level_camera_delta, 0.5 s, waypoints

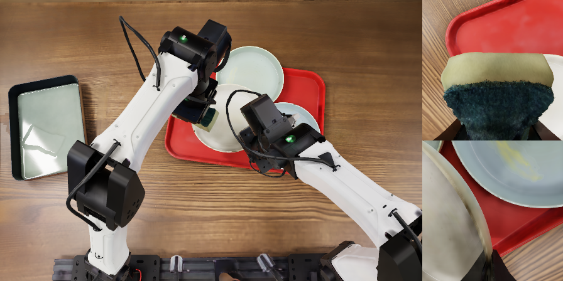R 93 801 245, -21 93 29, 52 36 -77, 3. L -34 733 303, -1 100 -1, 44 1 90, 37. Camera 896, 0 95 31, 100 0 0

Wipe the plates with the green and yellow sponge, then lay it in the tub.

R665493544502494502497 L500500500500500500495
